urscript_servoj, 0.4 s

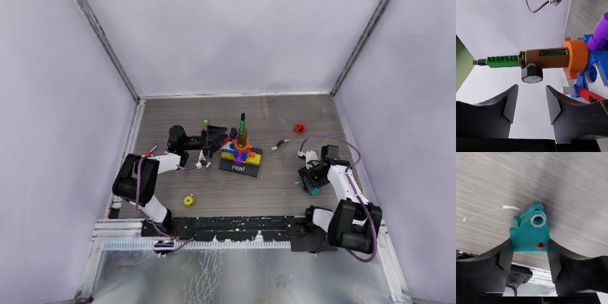R joints -13 65 33 -46 -9 -36, 169 -337 36, 24 10 -97, 41 -91 0, 56. L joints -17 94 39 59 72 91, 325 45 227, 0 -100 2, 8 -2 -100, 52. Camera -164 11 956, 49 2 -87, -1 -100 -3
servoj([-0.2291, 1.1293, 0.5812, -0.8098, -0.1492, -0.6334]) # right
rq_move(94) # right
servoj([-0.3046, 1.6466, 0.6761, 1.0370, 1.2652, 1.5946]) # left
rq_move(106) # left

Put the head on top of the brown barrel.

servoj([-0.2291, 1.1283, 0.5806, -0.8098, -0.1492, -0.6334]) # right
rq_move(209) # right
rq_move(104) # left
